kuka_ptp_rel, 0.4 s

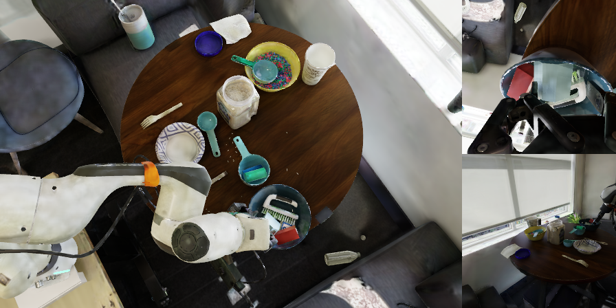R joints 25 13 -54 -117 34 151 -60, 620 -299 76, 47 -11 -87, -12 97 -19, 67. Camera 504 -317 968, 16 25 -96, 84 -54 0

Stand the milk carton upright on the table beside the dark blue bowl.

PTP_REL {A1 -0.04, A2 0.03, A3 0.00, A4 -0.05, A5 0.12, A6 0.16, A7 -0.10}
GRIP(66.2)
